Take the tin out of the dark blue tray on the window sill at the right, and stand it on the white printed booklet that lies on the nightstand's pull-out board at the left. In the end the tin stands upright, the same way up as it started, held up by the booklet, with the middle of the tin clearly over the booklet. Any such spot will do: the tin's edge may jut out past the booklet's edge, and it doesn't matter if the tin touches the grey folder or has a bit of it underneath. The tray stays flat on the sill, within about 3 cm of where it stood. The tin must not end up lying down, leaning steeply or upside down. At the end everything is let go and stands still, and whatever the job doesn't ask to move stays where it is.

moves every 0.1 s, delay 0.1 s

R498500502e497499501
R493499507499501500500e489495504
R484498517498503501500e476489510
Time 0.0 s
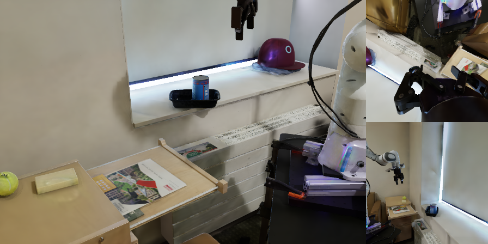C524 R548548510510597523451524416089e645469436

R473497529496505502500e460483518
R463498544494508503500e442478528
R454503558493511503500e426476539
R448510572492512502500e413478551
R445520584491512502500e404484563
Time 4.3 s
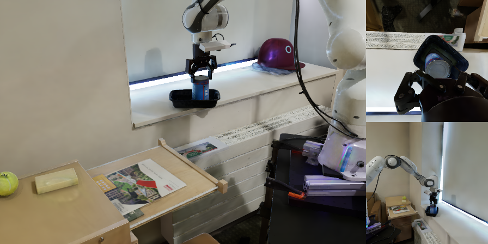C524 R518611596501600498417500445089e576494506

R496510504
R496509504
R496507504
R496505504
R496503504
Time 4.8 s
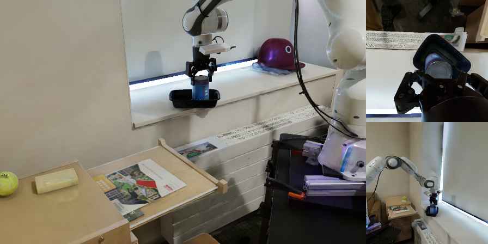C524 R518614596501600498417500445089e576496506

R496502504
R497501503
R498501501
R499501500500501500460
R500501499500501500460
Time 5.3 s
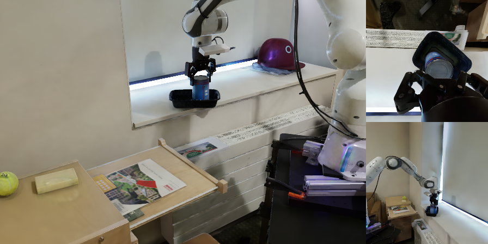C524 R517614597500600500417500445087e576496506

R500501499500501500460
R501500499500501500460
R501500499500501500460
R501500499500500500460
R501494498
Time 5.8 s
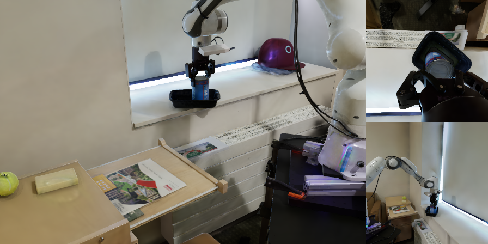C524 R517614597500600500416500445074e576496506

R502487498
R503473496
R504460494
R505446491
R507436487
R505437475
R503443465
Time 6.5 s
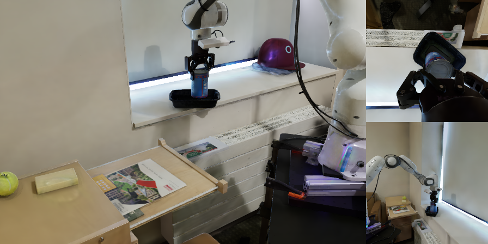C524 R516605597499600501416499445074e577492504

R500456454
R497467447
R496477444499497498490
R495483444500496498490
R494486446500494498490
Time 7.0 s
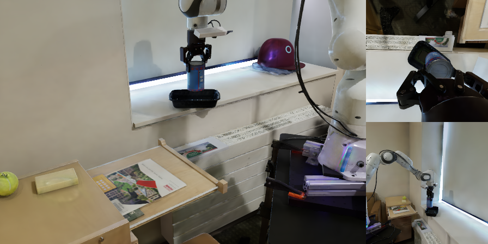C524 R511595583499600499417498445074e579484495

R493488449501493499490
R493489451502491499490
R494489452503490499490
R494489453503489499490
R494489453503488499490
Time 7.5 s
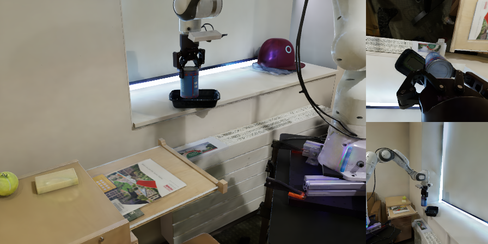C524 R504597565499600497422497438074e579479488

R493489453503487499490
R493489454503486499490
R493489455503484499490
R493489456504483500490
R493489457504482500490
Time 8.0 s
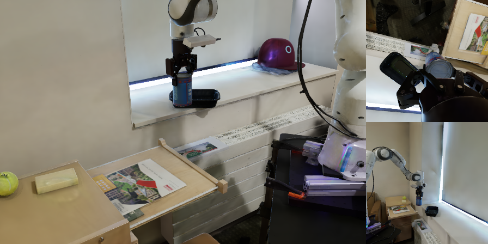C524 R498599547500600497431498428074e579476483

R493489457503482500490
R493489457503481500490
R492489458503481500490
R492489459503480500490
R492489459503480500490
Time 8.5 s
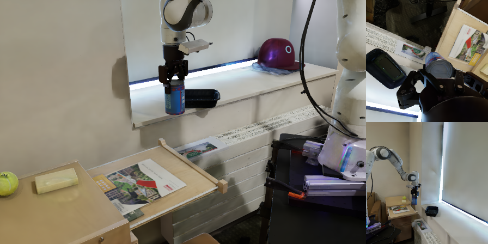C524 R491600530500600497444497417074e578474478

R491489459503481500490
R491490460504481500490
R491490460504481501490
R491490461504482501490
R491490461503483501490
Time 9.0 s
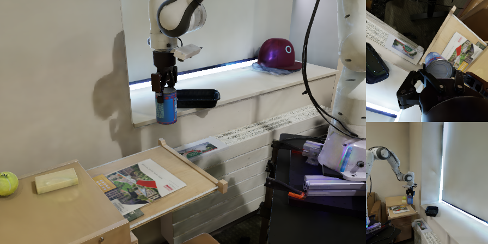C524 R484602513500600497461497408074e577474474

R490490462503483500490
R490491462503484500490
R488493462504485501490
R488496463504486501490
R487499463503487501490
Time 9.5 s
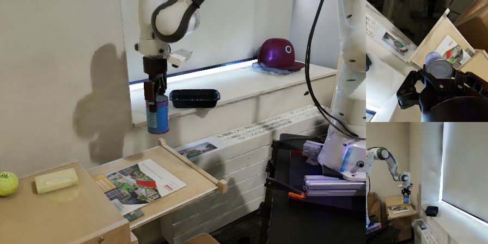C524 R478603496500600497475497403074e575474470

R486504464503490500490
R485507465503491500490
R483512467503494500490
R481515469503495501490
R481520473503497501490
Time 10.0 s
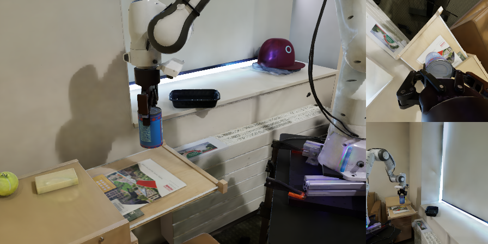C524 R474608479501600497485497401074e571476467

R481525477503498501490
R484531485503498501490
R486532493503498501490
R488524500503498501490
R490519506503499501490
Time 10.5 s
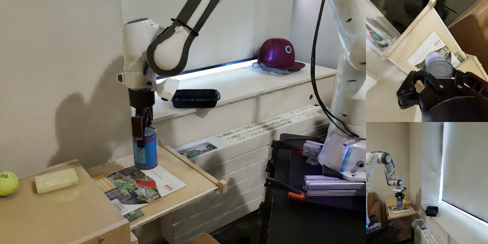C524 R471621469501600497486497401074e563481467

R490514508503499501490
R491511509503498501490
R492505508503498501490
R492504507504498501490
R493502507504498501490
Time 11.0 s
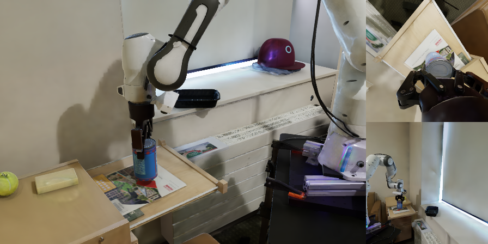C524 R470629469501600497485497401074e558486469

R493501507504498501490
R493501506503498501490
R493499507503498501490
R493500507503498501490
R493500507503498501490
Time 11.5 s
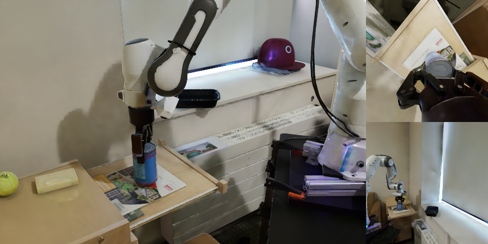C524 R470633469501600497485497401074e556488469

R494498507504498501490
R494496507504498501490
R494494507504498501490
R493492507503498501490
R493491507503498501490
